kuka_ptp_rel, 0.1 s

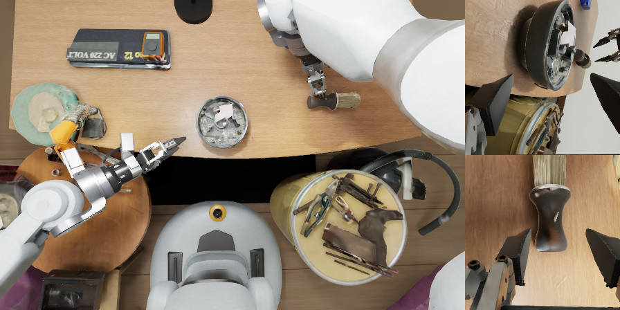R joints 32 84 -124 49 -145 26 78, 528 -307 244, -28 -52 -81, -95 3 30, 53. L joints 71 -33 -3 -115 -125 20 -12, 376 86 260, 46 -75 -47, 25 -39 89, 73. Camera 306 -21 871, 7 -5 -100, -1 -100 5

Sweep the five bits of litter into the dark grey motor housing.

END
